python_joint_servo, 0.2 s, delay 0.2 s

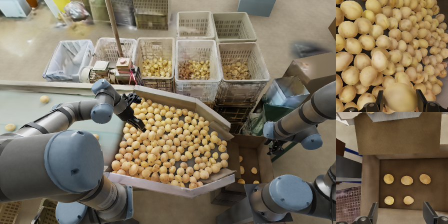R joints -104 -113 -142 -25 104 -94, 286 -528 -94, -13 27 -95, 97 -17 -18, 64. L joints -86 -91 -128 -65 66 46, 367 170 90, -19 -42 -89, -59 -67 45, 49. Camera -123 36 950, 56 -1 -83, -6 -100 -3
right.servo_j([-1.809, -1.979, -2.486, -0.442, 1.810, -1.649])
right.gripper.move(0.064)
left.servo_j([-1.494, -1.585, -2.233, -1.140, 1.157, 0.809])
left.gripper.move(0.049)

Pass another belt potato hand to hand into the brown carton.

right.servo_j([-1.625, -1.688, -2.577, -0.505, 2.148, -1.465])
right.gripper.move(0.065)
left.servo_j([-1.652, -1.773, -2.280, -0.820, 0.820, 0.300])
left.gripper.move(0.009)
